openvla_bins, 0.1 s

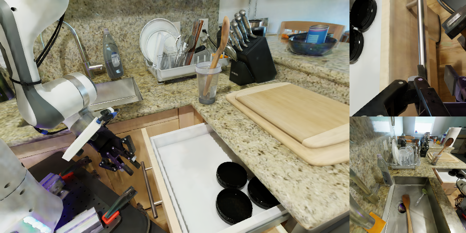R -132 166 553, 71 70 8, -70 69 16, 31. Camera 522, -7 -84 -55

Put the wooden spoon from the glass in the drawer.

128 128 128 128 128 128 87
